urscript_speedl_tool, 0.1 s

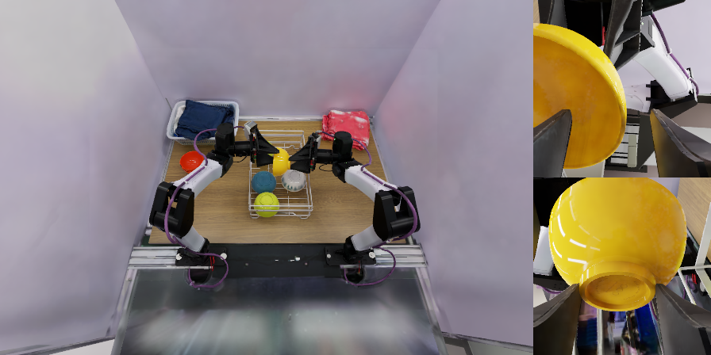R 104 701 469, -98 11 16, 11 99 -2, 52. L 37 661 473, 99 7 12, 7 -100 2, 56. Camera 952, 1 87 49, 100 -1 0

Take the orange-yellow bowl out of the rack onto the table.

speedl(in_tool([0.003, 0.011, 0.007, -0.06, 0.05, 0.05]), a=5) # right
rq_move(222) # right
speedl(in_tool([0.000, 0.000, 0.000, 0.00, 0.00, 0.00]), a=5) # left
rq_move(87) # left
